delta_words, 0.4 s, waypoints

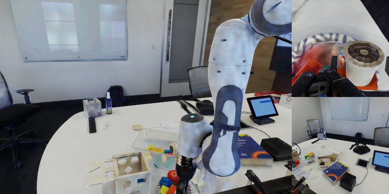R 158 601 506, 0 100 0, -43 0 -90, 66. Camera 667, 1 35 94, 100 -2 0

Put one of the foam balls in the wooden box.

R left 2 down 7 away 1 tipaway 0 close 1
